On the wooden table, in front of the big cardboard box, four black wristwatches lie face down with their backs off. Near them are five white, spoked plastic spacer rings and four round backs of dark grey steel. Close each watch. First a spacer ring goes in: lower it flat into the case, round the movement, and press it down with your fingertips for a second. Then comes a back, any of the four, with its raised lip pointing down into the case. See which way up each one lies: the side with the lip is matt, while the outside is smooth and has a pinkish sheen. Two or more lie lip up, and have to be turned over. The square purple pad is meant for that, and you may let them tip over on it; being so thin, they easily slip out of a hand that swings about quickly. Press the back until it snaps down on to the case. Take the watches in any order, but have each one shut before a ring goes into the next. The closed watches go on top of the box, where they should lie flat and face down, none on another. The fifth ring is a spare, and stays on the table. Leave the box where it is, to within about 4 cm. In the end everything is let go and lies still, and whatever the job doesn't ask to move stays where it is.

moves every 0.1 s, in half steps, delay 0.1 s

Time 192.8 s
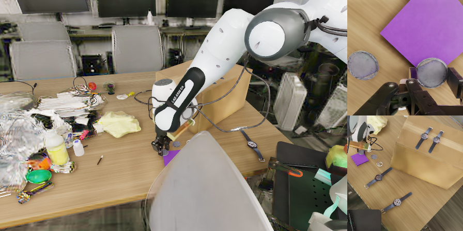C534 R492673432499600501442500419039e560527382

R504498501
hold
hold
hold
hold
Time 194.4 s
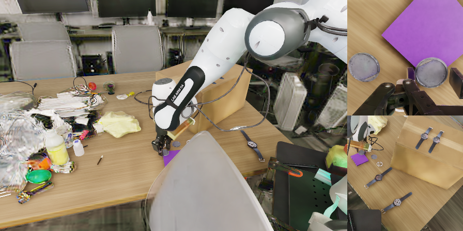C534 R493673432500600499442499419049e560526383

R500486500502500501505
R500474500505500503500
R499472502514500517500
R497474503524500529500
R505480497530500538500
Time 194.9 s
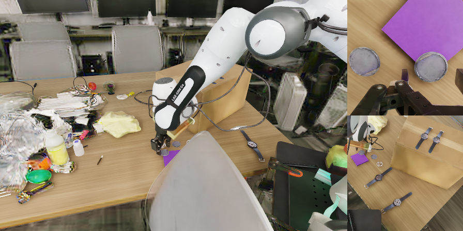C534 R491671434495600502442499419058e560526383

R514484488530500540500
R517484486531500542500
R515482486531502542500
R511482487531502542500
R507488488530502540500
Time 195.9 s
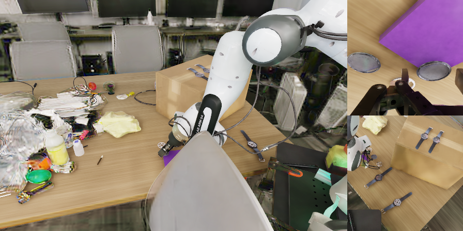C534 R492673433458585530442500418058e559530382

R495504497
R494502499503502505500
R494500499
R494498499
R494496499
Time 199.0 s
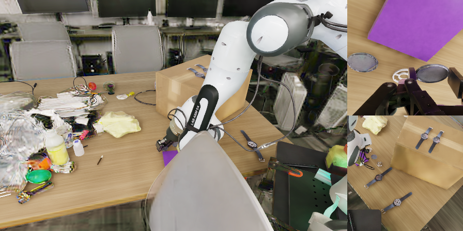C534 R491667433460587529425488434042e560524382

R518488483461546501490
R517486486461548501490
R515486484462548503490
R511486485462548503490
R509486485462546503490
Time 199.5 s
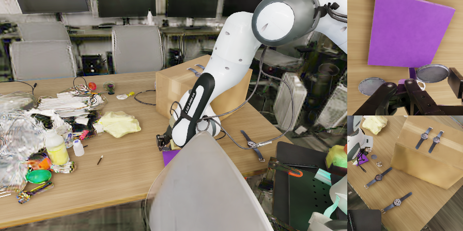C534 R493667432466591522411476462042e563520384

R507486486462546505490
R505486486462546505490
R504486484461546508490
R504486484461546508490
R504484484461546508490
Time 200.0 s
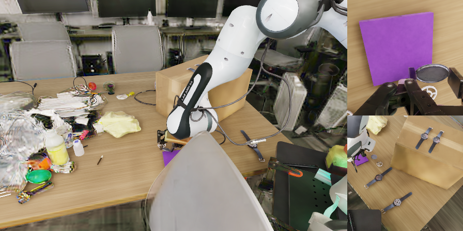C534 R494667431468594514405469490042e565519387

R505484486461546510490
R502482485459544510490
R502482485460544512490
R503482487458542512490
R501482487456542515490
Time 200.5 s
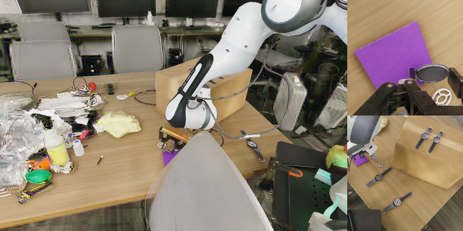C534 R496667429465593503410465526042e572518393

R501484485457542517490
R501486485457540517490
R500490484455538517490
R502492483455538519490
R500490484454536522490
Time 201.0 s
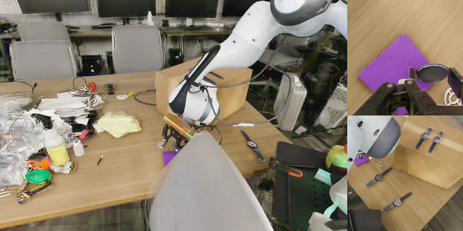C534 R496665428456589492423467554042e582519402

R499488486454534524490
R499488488453532526490
R498486490453530528490
R496484491454528530490
R492482494455526534490
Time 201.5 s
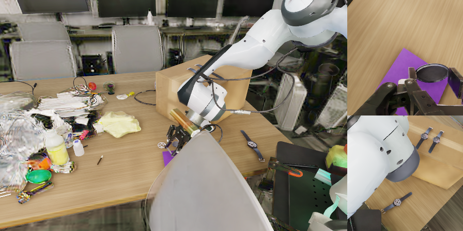C534 R498665425443580480440476576042e596526412

R491482496455524536490
R489480499456524538490
R489480505456520540490
R487480507457518542490
R486480512459518543490
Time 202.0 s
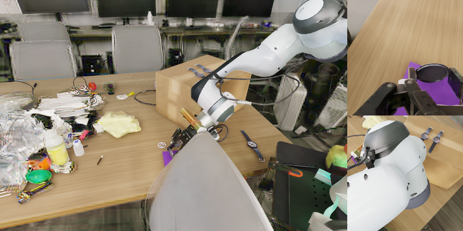C534 R499665421427561469453489588042e611536418

R485480514459518543490
R483490516469516534490
R484500520481512523490
R482502521490510517490
R482500519495508512490
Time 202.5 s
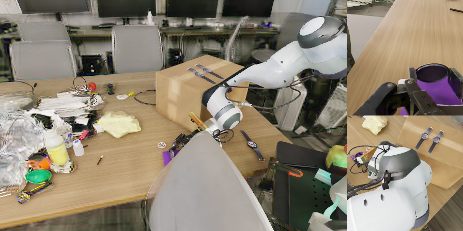C534 R500666420416541464461500592042e620548420

R484498518496506509490e489514499
R488500519496504509490e487508497
R490502519496504509490
R495502520498502507490
R494500518497502505490
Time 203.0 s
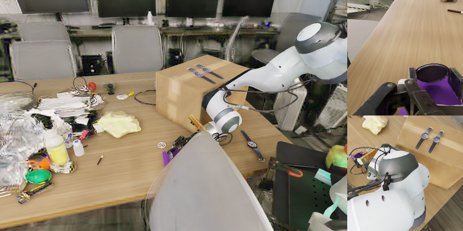C534 R498669420414538465462501593042e620552419

R496496517
R496494517
R496494517
R498494515
R499494513
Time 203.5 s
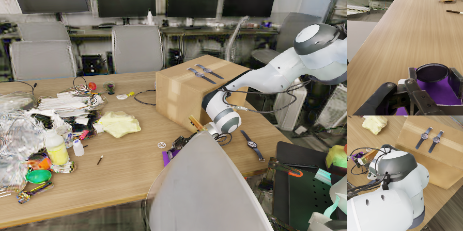C534 R498669421414537465463501593042e619553419

R500496508
R501496504
R500496500
R501496498
R501496498
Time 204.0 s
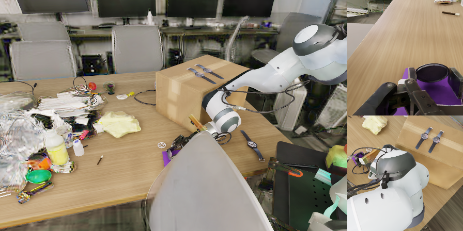C534 R497669423413536465463501593042e618553419

R503498497
R504498499
R504498499
R504498499
R503498497
R501498498
R501498496
R501498496
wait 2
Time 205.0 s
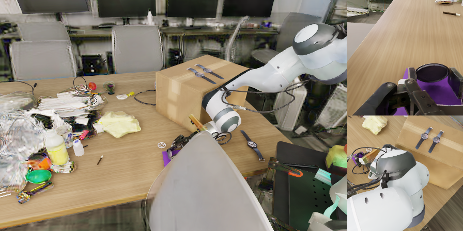C534 R498668423413536465463501593042e618552419

hold
hold
hold
R500500500500502500514
R500500500500502500513
R500500500502500500513
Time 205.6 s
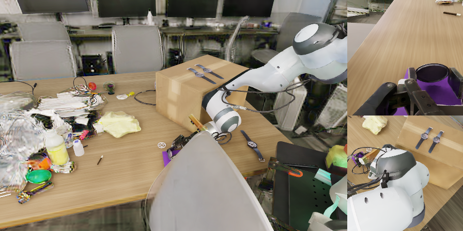C534 R498668422413536465463501593044e618552419

R500500502502500500508
hold
hold
hold
hold
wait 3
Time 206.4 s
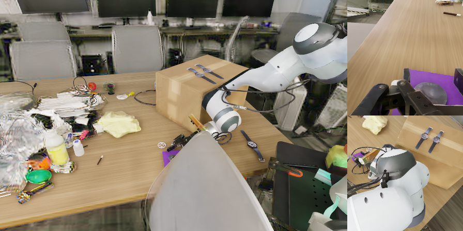C534 R498668422413536465463501593055e618552419

hold
hold
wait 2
R500494500512500491500
R500492502524500482500
R500484500533500475500e471430499
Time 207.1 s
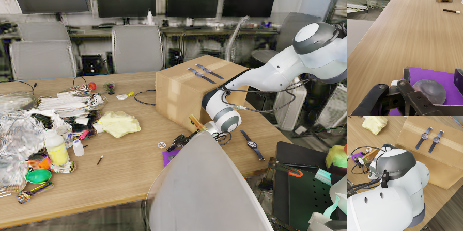C534 R498669423414539467463498593055e618550419

R500478498536498471500e462420497
R503478497537496468500
R503480497537494466500
R503482497537492464500
R503484497535490465500
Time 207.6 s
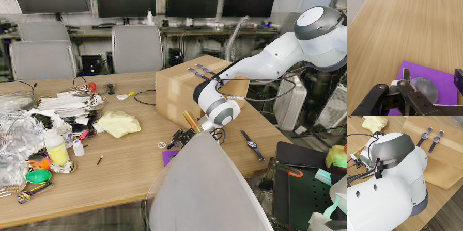C534 R498667424424561479461483591055e612540419

R502486500532490463500
R500486502532488463500
R501488504529488460500
R501488506529488460500
R499486506527488458500
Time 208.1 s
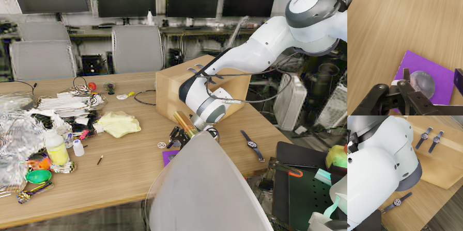C534 R500667423442581489449475582055e596528412

R498482507527488458500
R497484503522484457500
R495488495516482457500
R500496490510480456500
R505504486507478455500
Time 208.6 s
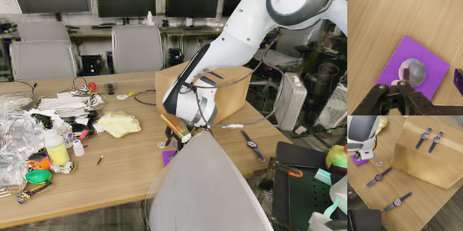C534 R500664426466594501435476572055e570514389

R509518485503476452500
R509528487500476451500
R506542490499480461500
R502554493499486471500
R505566495497490480500
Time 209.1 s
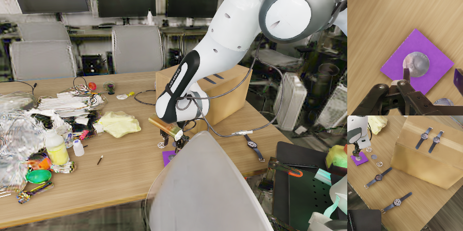C534 R500662425490599502423491563055e558512369

R507568494496492483500
R504564493496492484500
R500556490497492486500
R497552486497492488500
R496550484496492491500
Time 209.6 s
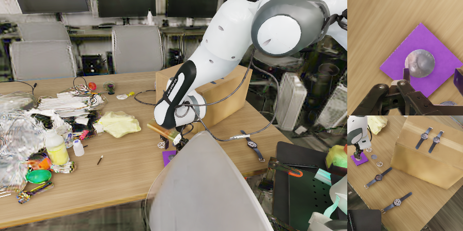C534 R501667427495600502421495562055e555517368

R496546484496494491500
R498540484496494491500
R498536484496494493500
R500534484496494493500
R500532484496494493500
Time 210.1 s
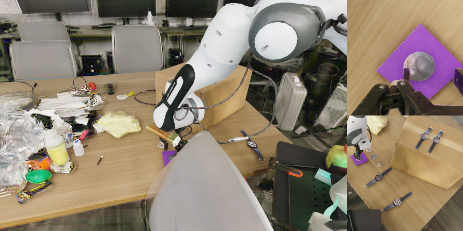C534 R501669427496600503421495561055e554520368

R500532484496494493500
R501530485496496493500
R498522490
R497512495
hold
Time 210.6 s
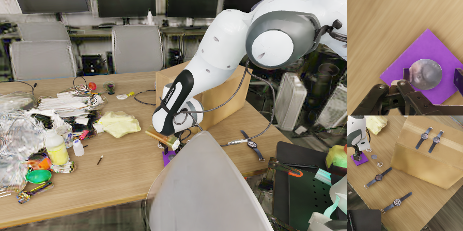C534 R501673425499600501419499559055e553522368

hold
R504502499
R504502499
R504502499
R504502499
R504502499
R504502499
R504502499
R504502499
R505496495
R506490490
R506496490
R506502490
R506502490
R506502490
R506502490
R506502490
R506502490
R506502490
R506502490
R506502492
R506502492
R506502492
R506502492
R506502492
R506502492
R506502492
R506496490
R506490490
R506496490
R506502490
R506502490
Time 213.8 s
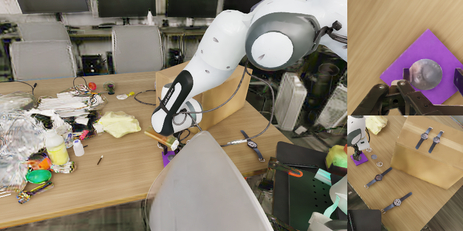C534 R501673424500600501419499559055e553523368

R506502492
R506502492
R506502492
R506502492
R506502492
R506502492
R506502492
R506502492
R506502492
R506502492
R506502492
R506502492
R506502492
R503490495
R498480500
R505474495
R510470489
R510472489
R506474492
R501478496
R494482501
R494486501
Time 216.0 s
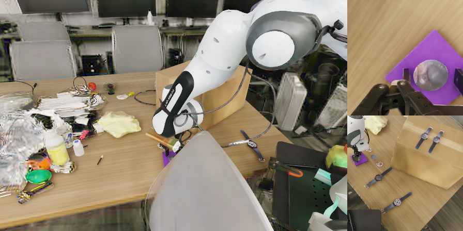C534 R502674423501600500419501559055e553522367

R494492501
R494498501
R494498501
R494498501
R494498501
R494498501
R494498501
R494496501
R494496501
R494498501
R494498501
R494496501
R494496501
R494496501
R494498501
R494496501
R494496501501500504460
R494496501501500504460
R496492501501500504460
R500500500500500500460
R500500500500500500460
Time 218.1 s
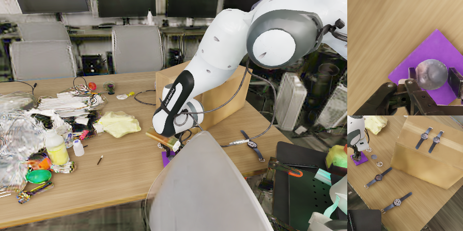C534 R502673423501600500419500559041e553521367

R500500500500500500460
R500500500500500500460
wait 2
R500488500
R500476500
R509456502
R518436506
R545436514500492500490
R567438521499486502490
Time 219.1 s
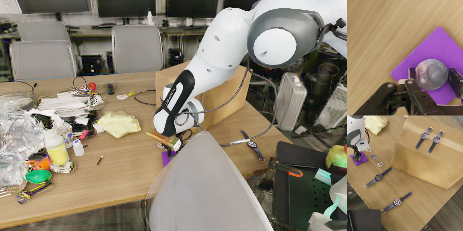C534 R504672423502600501419501559041e553520367

R578446522499482502490
R587456526499480504490
R587462528499478504490
R584464525498476507490
R584466525498476507490
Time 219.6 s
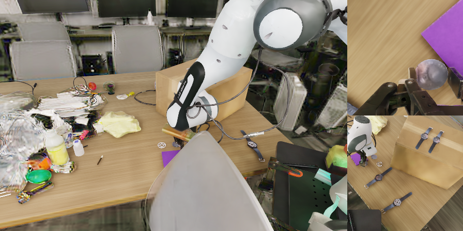C534 R518669428504600501415502553041e557514370

R582466525498476507490
R580464525498476507490
R578464526498476507490
R579464528498476509490
R579464530498476509490
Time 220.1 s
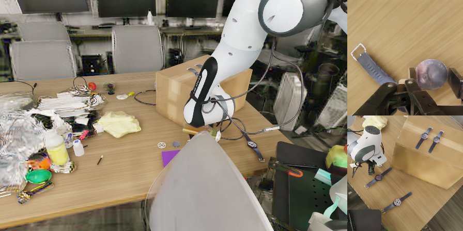C534 R538670433504600500409503541041e564510378

R579464530500474508490
R580466532500474508490
R580466532499476506490
R580466532499476506490
R578466534500476508490
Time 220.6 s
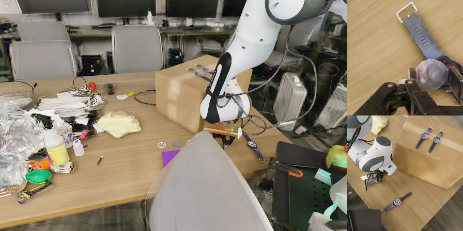C534 R556670437504600499404504528041e572507387

R578468534502476508490
R579468536502476508490
R581468538502476508490
R579468538502476508490
R579468538502476508490
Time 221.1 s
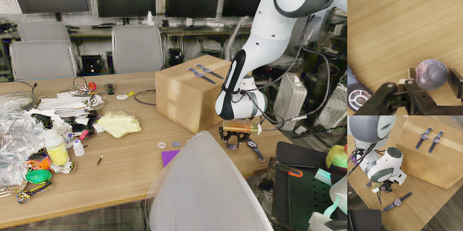C534 R572671442503600499402503517041e581506395

R580468540501476506490
R576468539503476505490
R553468532503482505490
R542468529504484507490
R533468527504486507490
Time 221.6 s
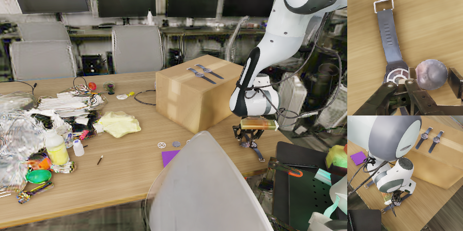C534 R590671447503600498400503504041e592506402

R531468527503486505490
R529468528503488505490
R525468527503488505490
R520468524503490505490
R516468525505492505490
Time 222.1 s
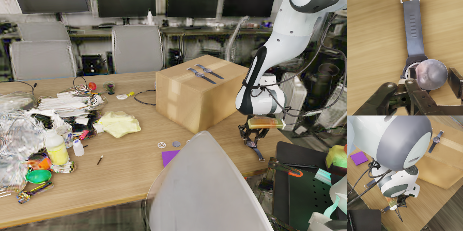C534 R596671448502600498400502499041e597506404

R516468523505492505490
R516470523505492505490
R516470523503492505490
R512470522503494505490
R507470521505494505490
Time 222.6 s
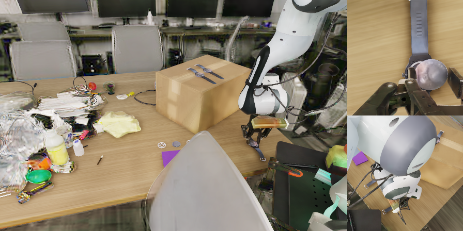C534 R599671449502600498400502496041e599506405

R501468520505496505490
R498468519505496503490
R498468519505496503490
R498468519505496503490
R499472515503496503490
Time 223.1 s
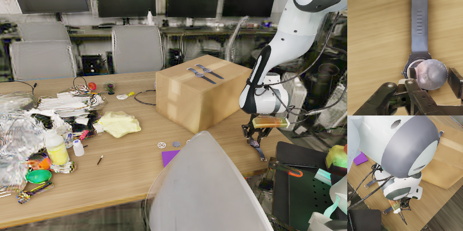C534 R600670450501600499400501495041e601505405

R502478508
R502488501
hold
R499504496
R497506497
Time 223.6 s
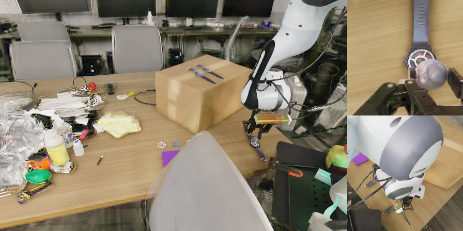C534 R600667452500600500400500493041e603502404

R498506499
R500506500
R500506502
R500506502
R500506502
R500506502
R500506502
R501506504
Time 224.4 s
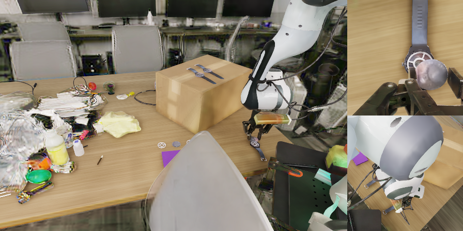C534 R600667451500600500400500493041e603502404

R501504504
R501504504
R501502504
hold
hold
R512510499
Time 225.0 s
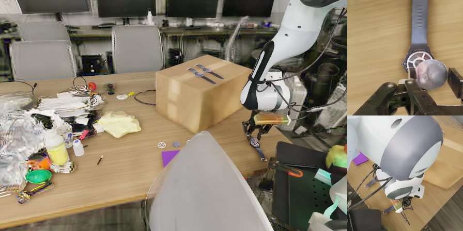C534 R599667452500600499400500493041e603503405

R522518499
R524522498
R518522500
R506522501
R496516501
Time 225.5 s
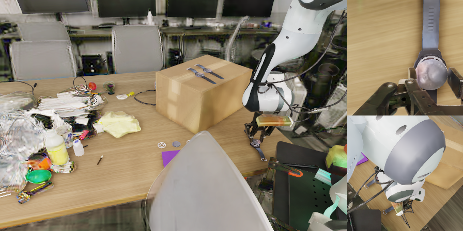C534 R603670451501600498400500495041e604505406

R492512502
R493508504
R493506504506498501490
R495506503506498501490
R495506503506498501490
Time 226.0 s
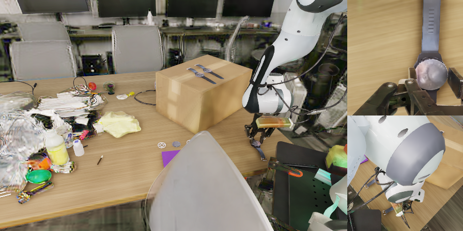C534 R603672451501600497400500494041e604506407

R494508501
R494508501
R494512501
R494514499
R494520501
R492524502
R492526502
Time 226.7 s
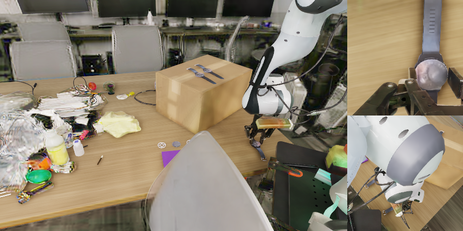C534 R603673451501600498400501494041e604507407

R492524502
R492524502
R492524502
R492524502
R492524502
R492524502
R492524502
R492524502
R492524502
R492524502
R492524502
R492524502
R492524502
R492512502504498501519
R492498502504498501519
R492498502504498501519
R494498501504498501513
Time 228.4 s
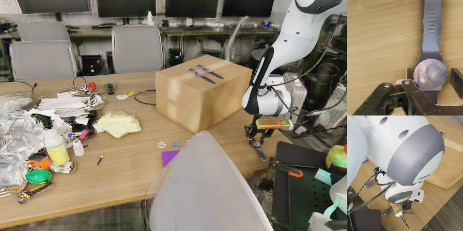C534 R603673450501600498400501494051e604507408

R496504501509500502506
R498510500511500501500
R502514500515500502500
R503514495513500501500
R502510493511500501500
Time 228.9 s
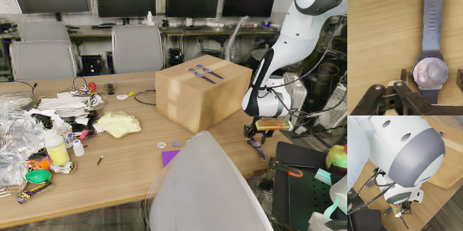C534 R603674451500600501400500495060e604508408

R501504494506498501500
R499498496506498501500
R498494499506498501500
R498494499506498501500
R497494497
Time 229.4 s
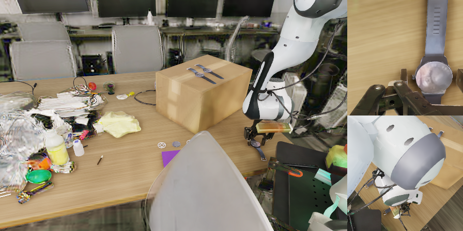C534 R604676451500600503400501495060e605510409

R499496494
R499496494
R501496498
R502496500
R500496500
